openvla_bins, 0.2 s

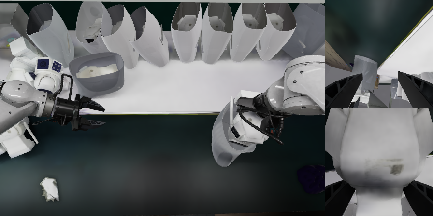R 284 7 613, 3 22 98, -99 -16 6, 65. L -225 30 718, 80 22 56, -21 -77 60, 68. Camera 856, 1 -41 -91

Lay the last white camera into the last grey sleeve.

128 136 142 128 128 128 67 128 128 128 128 128 128 192
